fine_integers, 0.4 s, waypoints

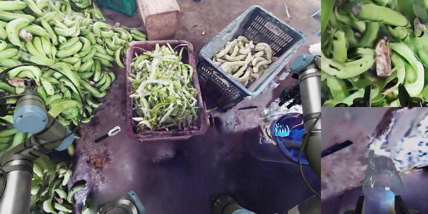R 530 -693 154, -37 13 -92, -34 -94 1, 44. L 600 586 328, 61 58 -53, 74 -20 64, 41. Camera 292 53 925, 32 -5 -95, -6 -100 3
52961,-69345,15367,-29732,5196,6072,4378,59975,58586,32795,18786,19566,14913,4134

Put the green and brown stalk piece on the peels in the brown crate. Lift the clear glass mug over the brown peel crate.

49908,-72809,11032,-30368,1469,7055,3238,63361,61925,30315,17115,20379,15216,4196
